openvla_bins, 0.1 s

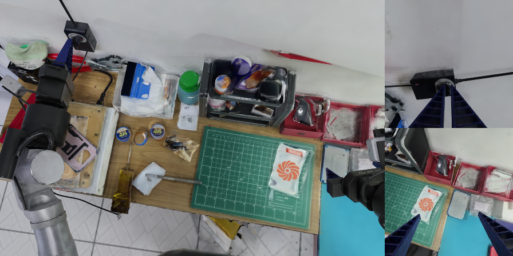R 346 85 781, -8 -31 95, 99 -15 4, 103. L -272 -186 794, 10 -96 27, 15 -25 -96, 12. Camera 961, 0 -27 -96

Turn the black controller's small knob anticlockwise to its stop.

128 128 128 128 128 128 255 128 128 128 129 125 130 13
